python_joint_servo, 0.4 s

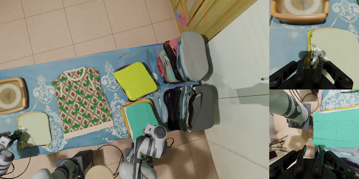R joints -24 -41 -10 -165 -17 112 -121, 191 -481 224, -24 -2 -97, 96 12 -24, 50. L joints -77 -26 133 -145 13 174 45, 361 681 64, 36 1 -93, 3 -100 0, 50. Camera 448 -352 1437, 10 -2 -100, -16 -99 0
right.servo_j([-0.415, -0.715, -0.177, -2.876, -0.299, 1.949, -2.107])
right.gripper.move(0.050)
left.servo_j([-1.347, -0.452, 2.318, -2.523, 0.226, 3.042, 0.790])
left.gripper.move(0.050)

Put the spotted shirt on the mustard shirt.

left.servo_j([-0.806, -0.300, 1.726, -2.542, 0.058, 2.814, 0.863])
left.gripper.move(0.049)
